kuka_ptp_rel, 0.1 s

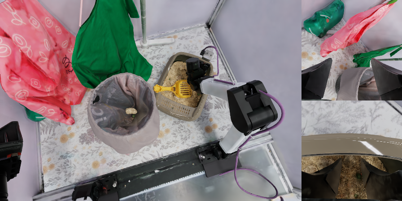R joints 4 114 56 14 39 30, 451 -367 28, 61 -59 -53, -69 -73 2, 41. L joints -5 49 82 -52 -24 -48, 241 334 415, 89 35 -30, 46 -65 61, 87. Camera 144 -1 767, 26 -7 -96, -27 -96 0

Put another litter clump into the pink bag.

R: PTP_REL {A1 -0.03, A2 0.03, A3 0.16, A4 -0.31, A5 -0.10, A6 -0.01}
R: GRIP(40.5)
